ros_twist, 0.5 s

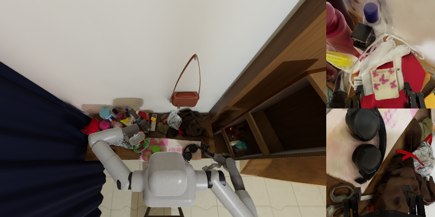R 178 -285 113, 46 54 -71, 47 53 71, 72. L 452 265 157, 47 40 -79, 65 -76 0, 66. Camera 79 17 1323, 37 1 -93, -2 -100 -2

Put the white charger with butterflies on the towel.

right_twist: {linear: {x: 0.000, y: 0.000, z: 0.000}, angular: {x: 0.00, y: 0.00, z: 0.00}}
right_gripper: {position: 0.072}
left_twist: {linear: {x: -0.011, y: -0.014, z: 0.014}, angular: {x: 0.00, y: 0.00, z: -0.01}}
left_gripper: {position: 0.055}
